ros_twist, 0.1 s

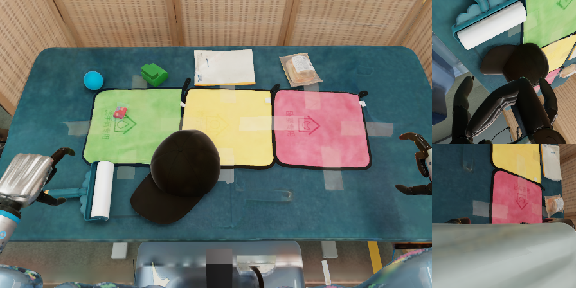R 301 -394 233, 48 51 -71, 83 -1 55, 96, tips -18 78 133, -24 158 136, -35 86 99, -47 84 79, -64 80 72. L 284 349 183, 22 -60 -77, 91 -16 39, 95, tips 36 76 129, 48 157 129, 46 83 83, 57 81 65, 70 83 52. Camera -5 4 844, 50 1 -87, 1 -100 0

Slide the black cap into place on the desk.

right_twist: {linear: {x: 0.000, y: 0.000, z: 0.000}, angular: {x: 0.00, y: 0.00, z: 0.00}}
right_gripper: {position: 0.095}
right_thumb: {thumb_x: 0.000, thumb_y: 0.000, thumb_z: 0.000}
right_index: {index_x: 0.000, index_y: 0.000, index_z: 0.000}
right_middle: {middle_x: 0.000, middle_y: 0.000, middle_z: 0.000}
right_ring: {ring_x: 0.000, ring_y: 0.000, ring_z: 0.000}
right_little: {little_x: 0.000, little_y: 0.000, little_z: 0.000}
left_twist: {linear: {x: -0.057, y: -0.062, z: -0.101}, angular: {x: 0.43, y: 0.37, z: -0.23}}
left_gripper: {position: 0.095}
left_thumb: {thumb_x: 0.000, thumb_y: 0.000, thumb_z: 0.000}
left_index: {index_x: 0.000, index_y: 0.000, index_z: 0.000}
left_middle: {middle_x: 0.000, middle_y: 0.000, middle_z: 0.000}
left_ring: {ring_x: 0.000, ring_y: 0.000, ring_z: 0.000}
left_little: {little_x: 0.000, little_y: 0.000, little_z: 0.000}
